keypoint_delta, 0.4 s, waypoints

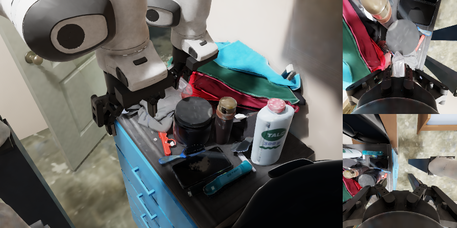R -79 438 385, 0 100 -2, -82 -1 -57, 85. L 32 571 670, -7 99 10, -78 0 -62, 33. Camera 744, 0 73 68, 100 0 0

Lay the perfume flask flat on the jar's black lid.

L513499475532500514486501463
